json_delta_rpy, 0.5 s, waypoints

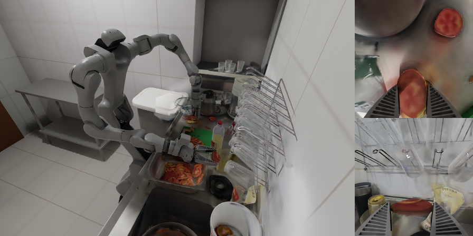R 621 -156 211, 95 24 -20, 24 -97 -2, 78. L 374 427 36, 6 -4 -100, 79 -61 7, 54. Camera 656 -802 878, -28 77 -56, 94 34 0

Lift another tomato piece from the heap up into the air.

{"right": {"position": {"x": 53.3, "y": -108.6, "z": -0.8}, "rotation": {"roll": -0.4, "pitch": 0.0, "yaw": -10.0}, "grip": 0.60}, "left": {"position": {"x": 6.9, "y": -36.3, "z": 89.4}, "rotation": {"roll": 1.2, "pitch": 0.7, "yaw": -33.7}, "grip": 0.43}}
